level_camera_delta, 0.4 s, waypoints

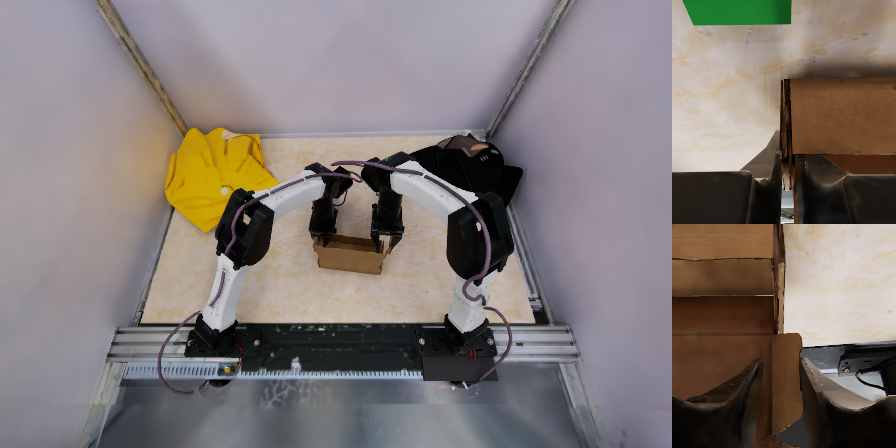R 108 751 345, -1 98 -21, 99 -2 -13, 29. L -67 822 385, -3 99 -16, 99 0 -14, 7. Camera 855, -3 87 49, 100 3 0

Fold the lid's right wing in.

R494495498497498503499 L500500500500500500493
